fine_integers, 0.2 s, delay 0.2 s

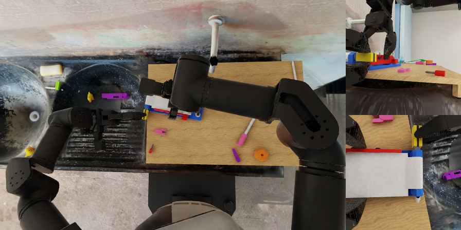R 430 67 59, 4 19 -98, 98 -20 0, 88. L 379 185 67, 9 -100 1, 0 -1 -100, 17. Camera 281 -5 890, 12 9 -99, 1 -100 -9
43043,6700,5866,-23290,-19097,-2344,8771,37919,18513,6671,-1009,21689,-21805,1689

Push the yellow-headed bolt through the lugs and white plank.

43022,6704,5865,-23291,-19098,-2346,4687,38235,18491,6575,-1038,21734,-21816,0
